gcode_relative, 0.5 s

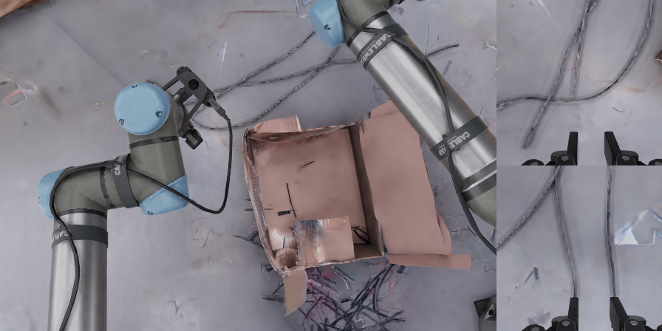R 798 -236 95, -7 0 -100, 86 51 -6, 31. L 624 194 129, 4 0 -100, -88 -48 -4, 27. Camera 464 15 1062, 4 8 -100, -27 -96 -8

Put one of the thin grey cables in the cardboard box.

T1 G91 G1 X29.7 Y-2.2 Z-33.8 A0.0 B-2.7 C0.5 S31.0
T2 G91 G1 X29.2 Y-28.5 Z-61.7 A0.2 B1.9 C-5.5 S26.8
